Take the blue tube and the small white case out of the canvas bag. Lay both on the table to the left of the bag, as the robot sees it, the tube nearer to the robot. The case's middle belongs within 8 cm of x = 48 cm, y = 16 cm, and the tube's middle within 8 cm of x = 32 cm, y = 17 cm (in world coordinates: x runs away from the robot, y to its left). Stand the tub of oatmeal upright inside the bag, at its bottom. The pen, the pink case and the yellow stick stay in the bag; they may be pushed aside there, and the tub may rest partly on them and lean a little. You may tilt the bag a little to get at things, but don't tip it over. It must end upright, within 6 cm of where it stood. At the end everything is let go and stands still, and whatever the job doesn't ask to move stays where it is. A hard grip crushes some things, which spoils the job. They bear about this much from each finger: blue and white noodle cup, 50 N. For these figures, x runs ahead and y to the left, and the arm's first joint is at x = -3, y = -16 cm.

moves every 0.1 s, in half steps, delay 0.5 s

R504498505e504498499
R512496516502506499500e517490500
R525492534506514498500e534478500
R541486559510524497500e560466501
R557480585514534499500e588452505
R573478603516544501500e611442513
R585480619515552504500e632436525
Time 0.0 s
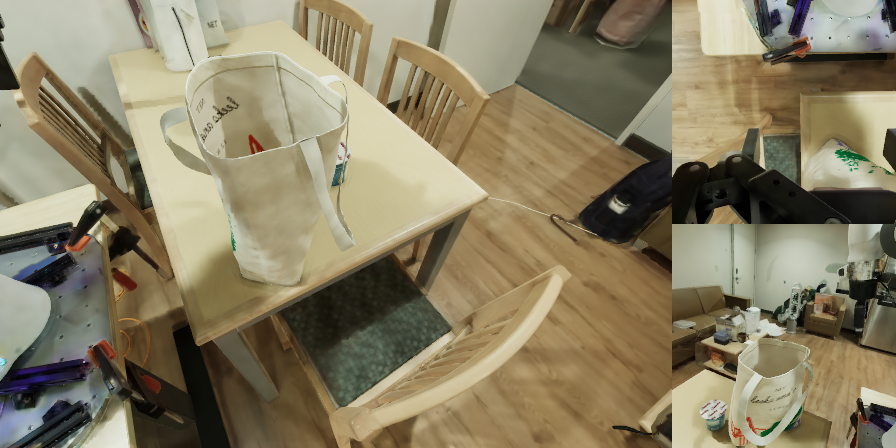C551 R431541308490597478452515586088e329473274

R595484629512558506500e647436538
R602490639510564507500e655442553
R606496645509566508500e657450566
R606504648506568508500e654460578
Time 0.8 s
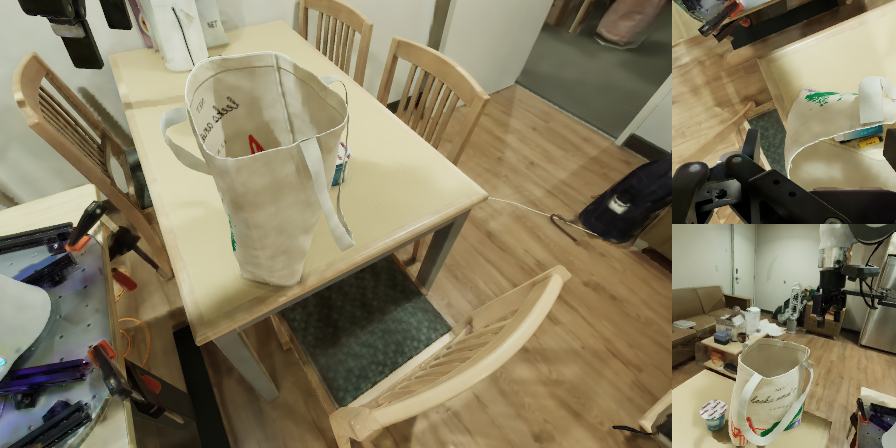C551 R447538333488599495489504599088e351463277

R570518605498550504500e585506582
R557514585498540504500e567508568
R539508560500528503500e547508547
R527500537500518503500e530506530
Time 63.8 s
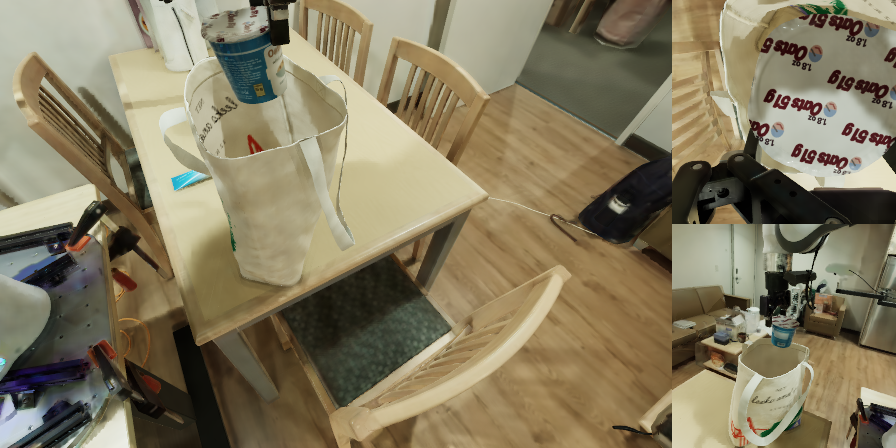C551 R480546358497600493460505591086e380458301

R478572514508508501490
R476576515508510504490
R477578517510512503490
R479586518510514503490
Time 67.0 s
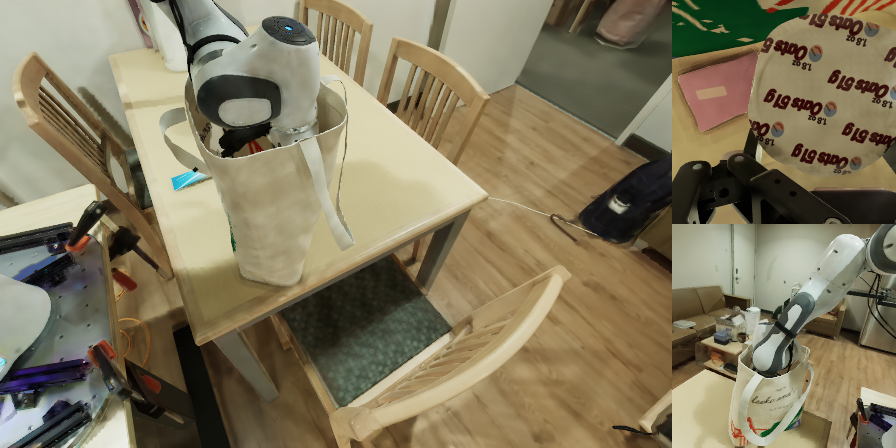C551 R476631375489599512540493592086e419480324

R494502492498510501490
R494498492497506500490
R494498492
R493498490
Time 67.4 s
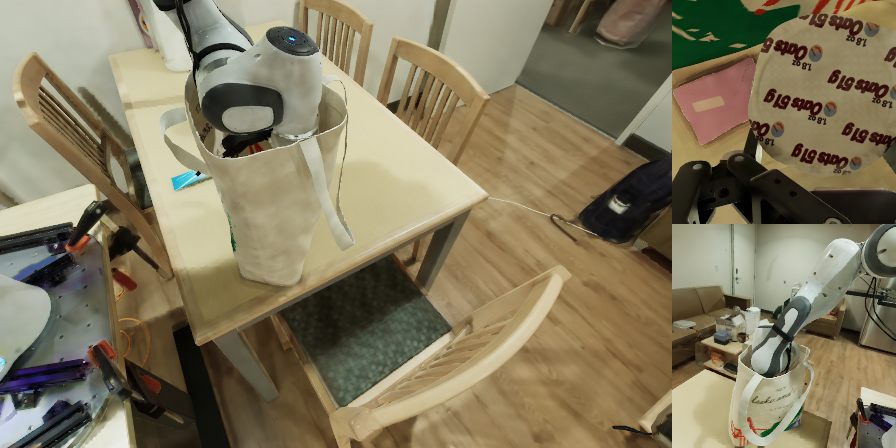C551 R476634375488599512547495588086e421481326

R493498490
R493498490
R493498490
R493498490
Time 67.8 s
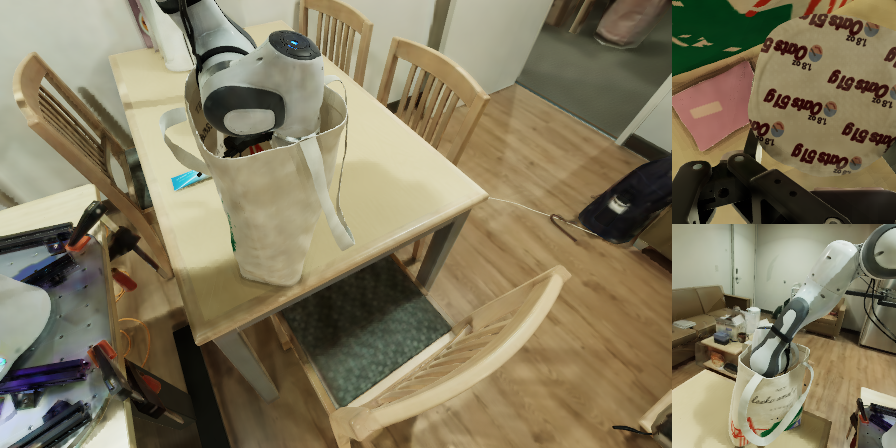C551 R476635375488599512551496586086e421482326

R493498488
R492498489
R492498489
R493498490
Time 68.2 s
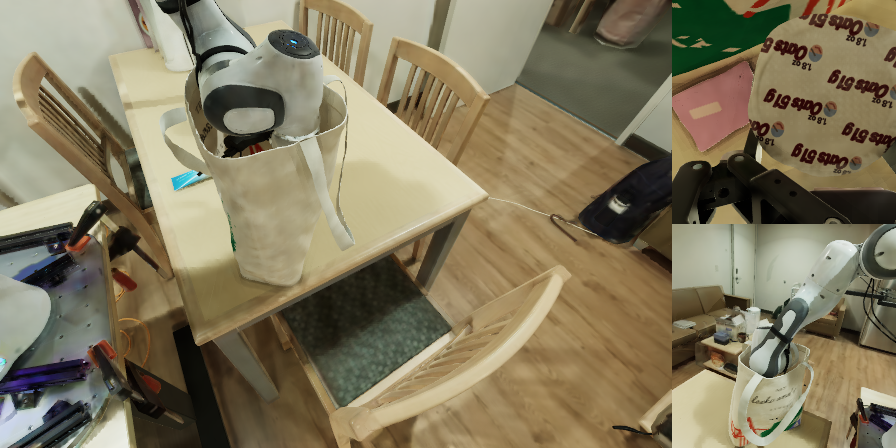C551 R476635375489599511552496585086e421482327

R492498493
R495498496
hold
hold
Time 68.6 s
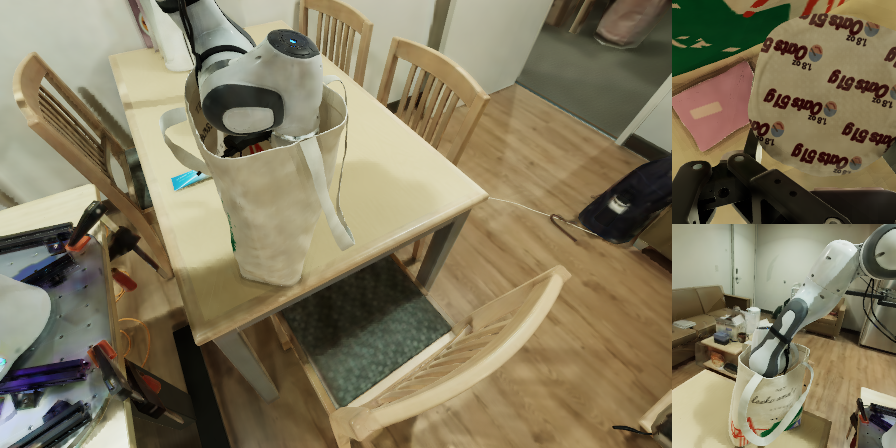C551 R477635375489599511552496585086e420482328

hold
hold
R502498503
R502498503
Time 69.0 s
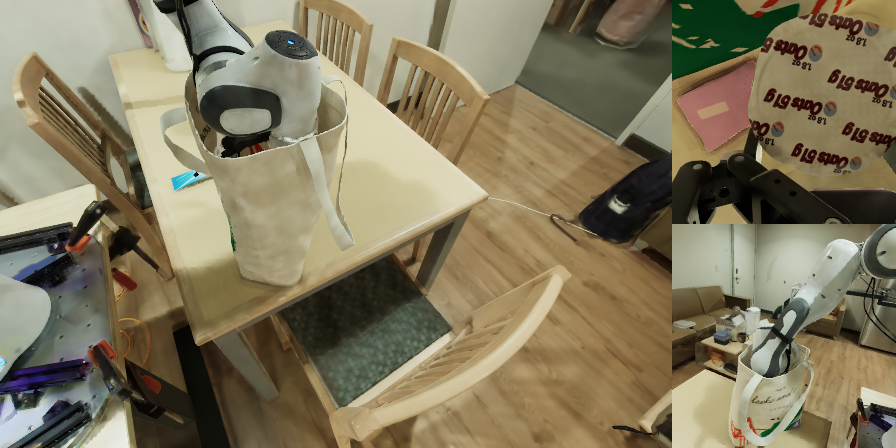C551 R476635373488599511553497585086e420482327

R502498503
R502498503
R502498503
R502498503
R502498503502500499514
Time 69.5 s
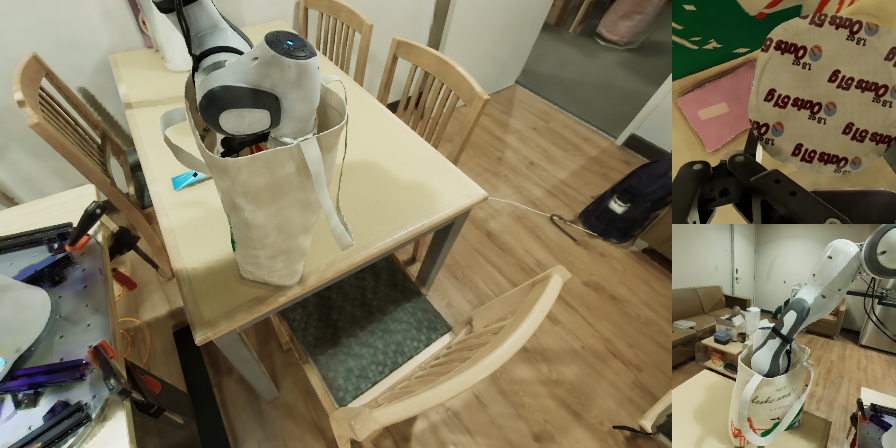C551 R475635373488599511552497585086e420482327

R502498503
R502498503
hold
hold
hold
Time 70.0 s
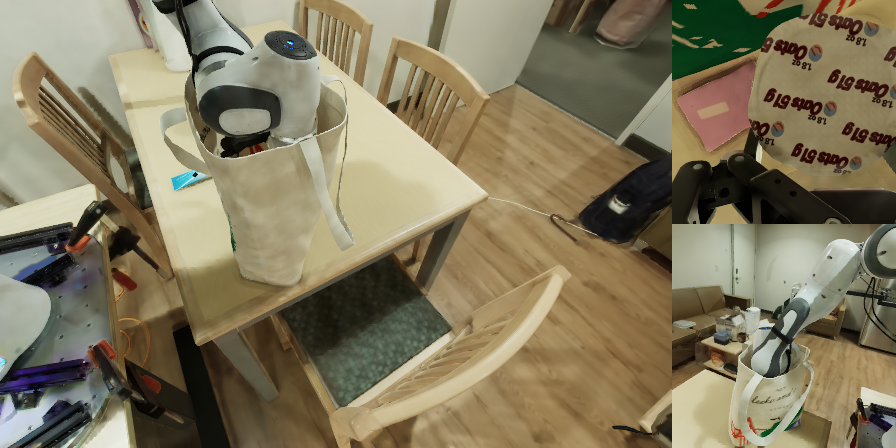C551 R475635373488599511552497585086e420482327

hold
hold
hold
hold
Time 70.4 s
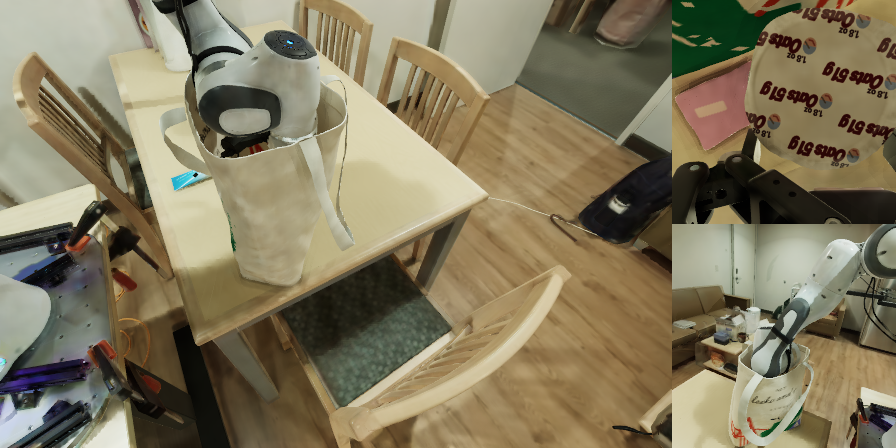C551 R476635374489599511552496585088e420482327

R510494493502486496500
R519490489503472490500
R518462487505460486500
R512436489504454485500
R503410490505448486500
R497394490503446488500
R489380485503444490500
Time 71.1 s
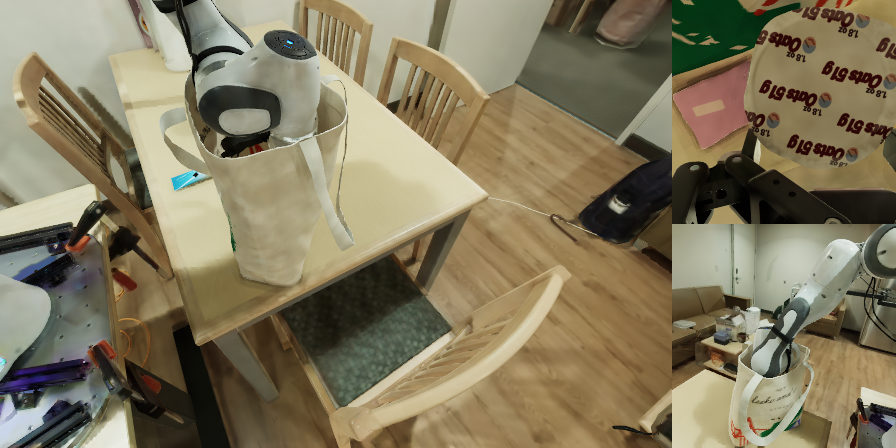C551 R476634374490599512549495587088e420481326

R484374482501444494500
R482364479499444496500
R482358479499444496500
R480350480499448498500
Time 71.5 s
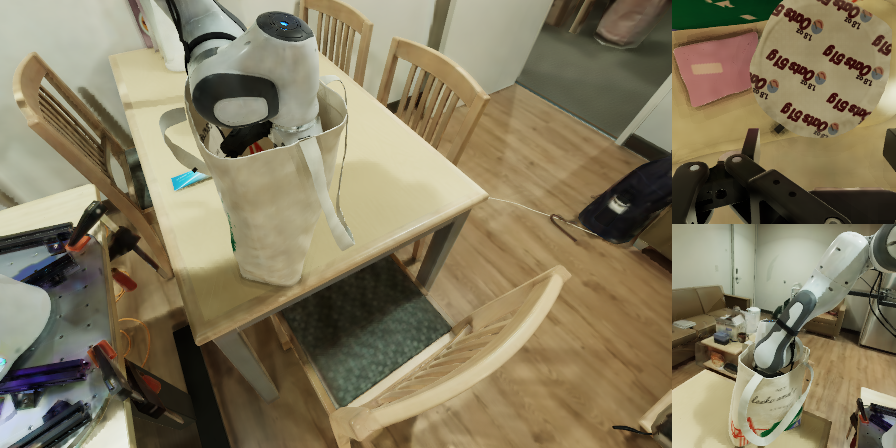C551 R479626374494599514528488595088e417477322

R480346480499450498500
R483342480499450498500
R487340482499450498500
R492340486499454498500
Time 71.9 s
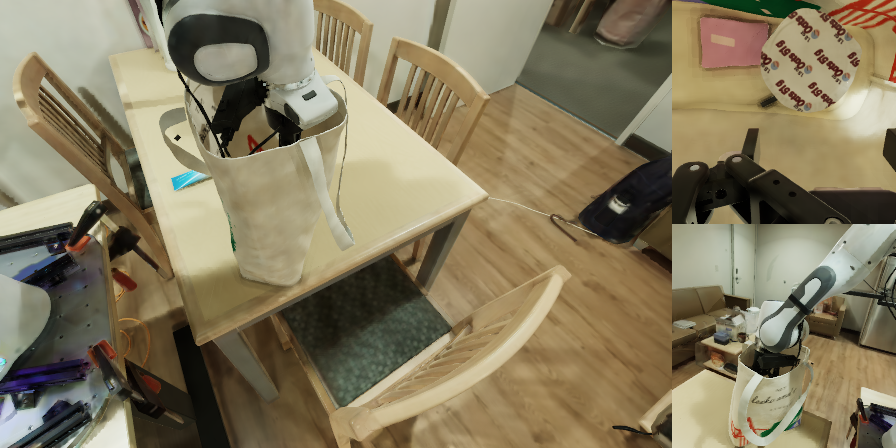C551 R479608373495599516500484599088e406468315

R495344486497458500500
R499364488497464500500
R503382488497468500500
R506416488496476501500
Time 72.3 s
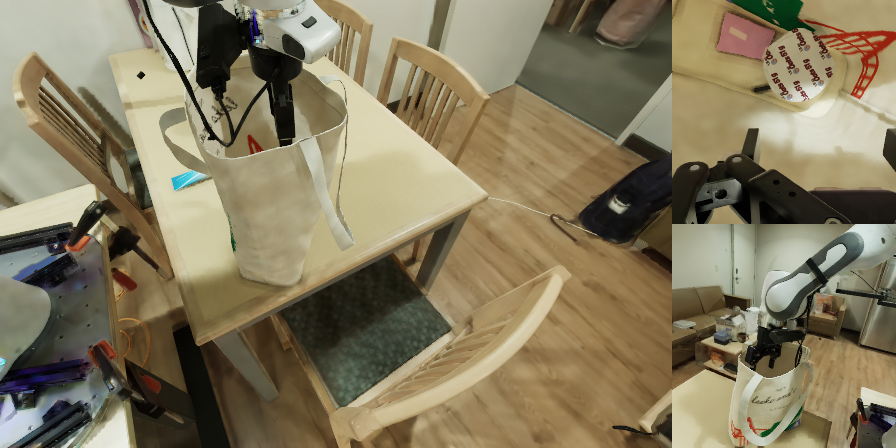C551 R476585372492598516475482595088e393462308

R509444486494484502500
R512470486494490502500
R515488487493496500500
R515496487493498500500
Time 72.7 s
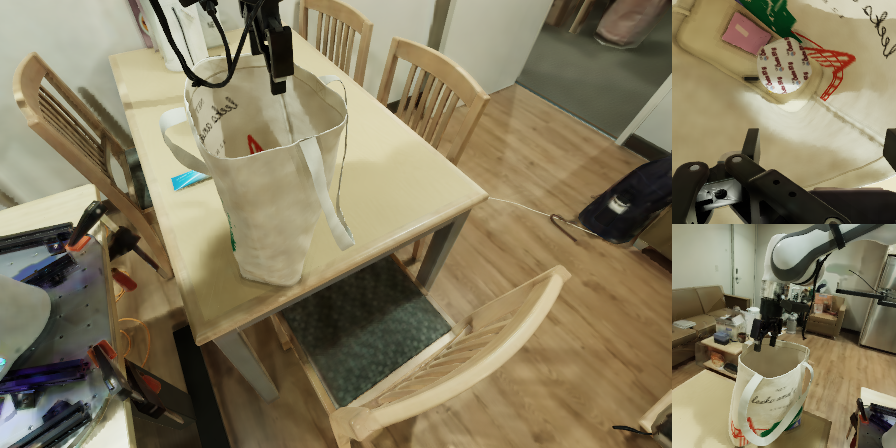C551 R474562372490598517455480587088e383459303

R513498488493498500500
R513498488494498502500
R513498488494500502500
R513498491
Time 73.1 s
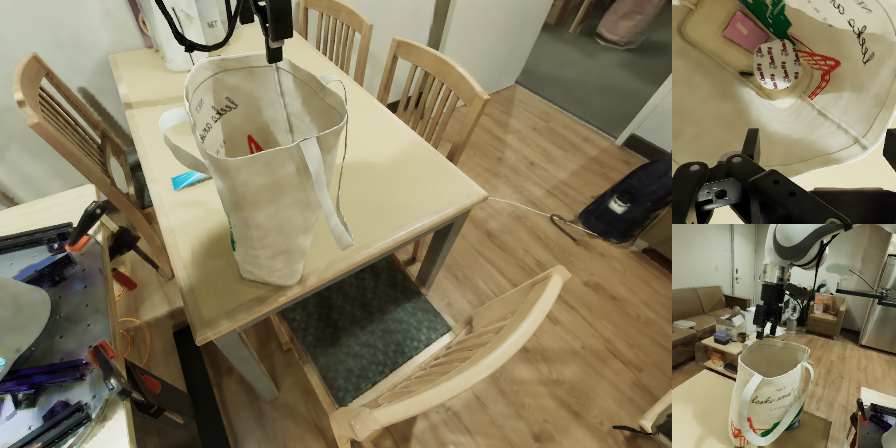C551 R473553372489598517448480583088e380458301

R510500497
R507502502
R502502506
R499502506
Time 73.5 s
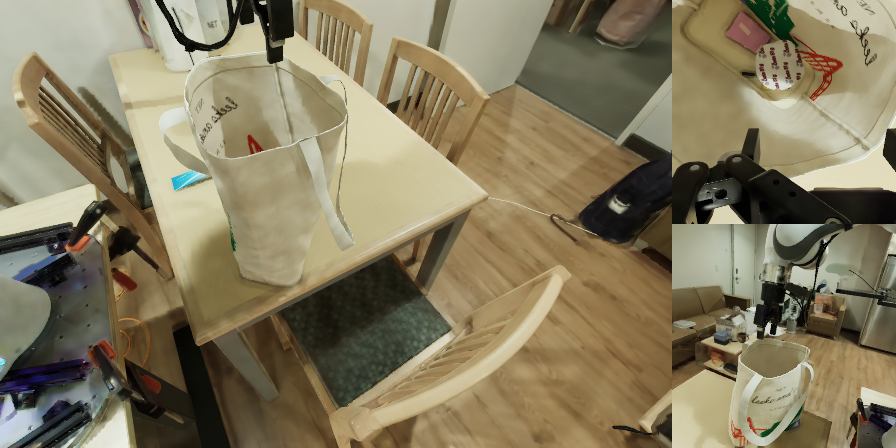C551 R473553371489598516447480583088e380458301

R498500504
hold
hold
hold
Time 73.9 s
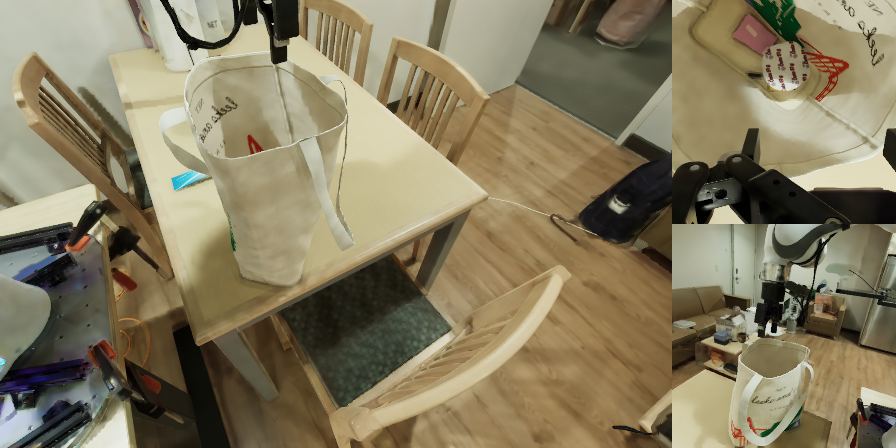C551 R475552369488598514447482583088e381459302

hold
hold
hold
hold
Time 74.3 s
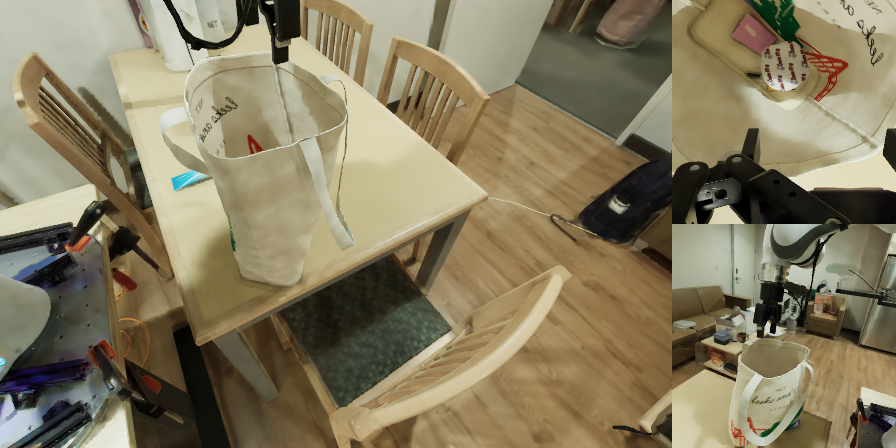C551 R475552370488598514447482583088e382459302

hold
hold
hold
hold
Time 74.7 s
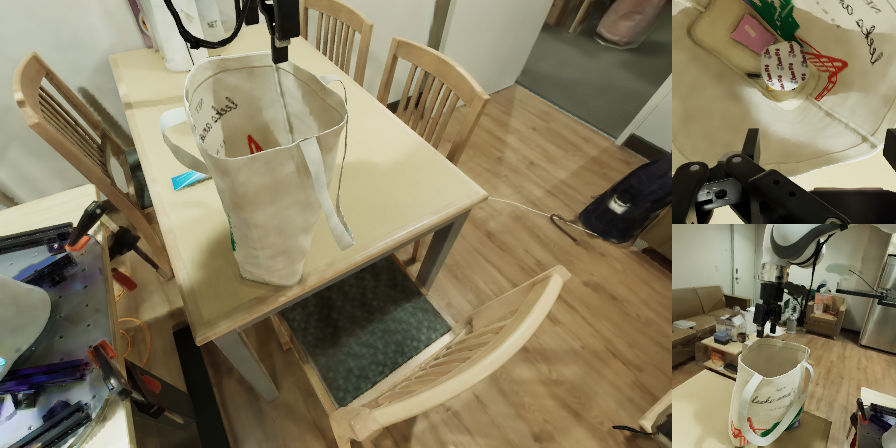C551 R475552370488598514448482583088e382459302

hold
hold
hold
hold
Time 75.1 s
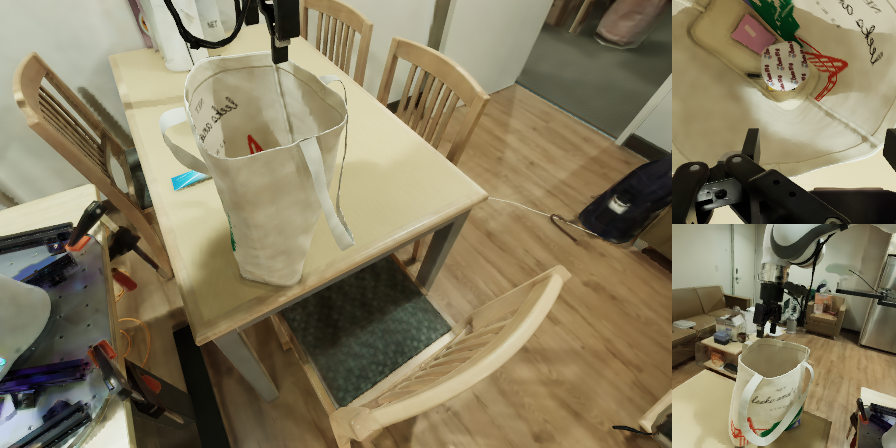C551 R475552370488598514448482583088e382459302

hold
hold
hold
hold
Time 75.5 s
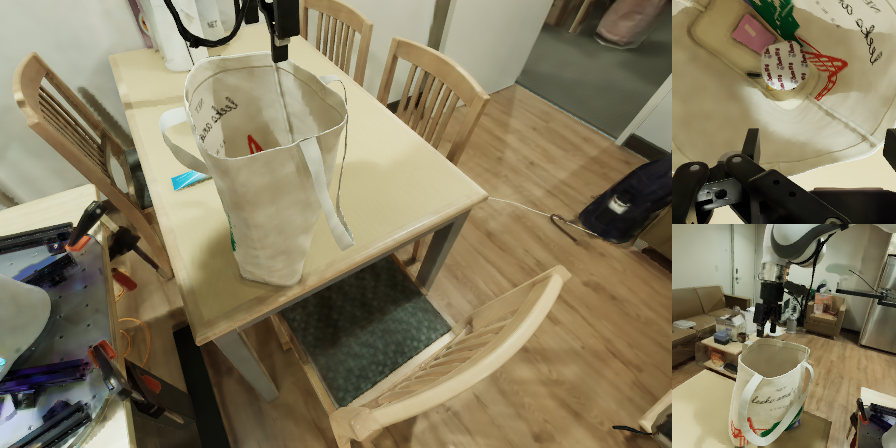C551 R475552370488598514448482583088e382459302

done
